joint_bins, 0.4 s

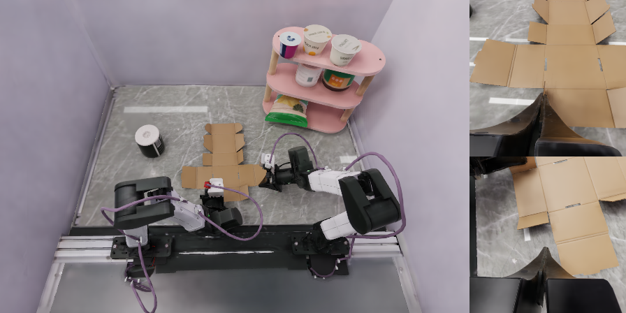R joints 18 82 24 6 -52 -42, 217 -112 51, 11 87 -49, 99 -16 -6, 0. L joints -80 102 32 7 -73 -61, 197 68 38, 96 5 -28, 5 -100 -1, 1. Camera -187 17 949, 51 -3 -86, -2 -100 3

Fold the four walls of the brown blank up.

137 154 123 162 124 129 0 128 128 128 128 128 128 0
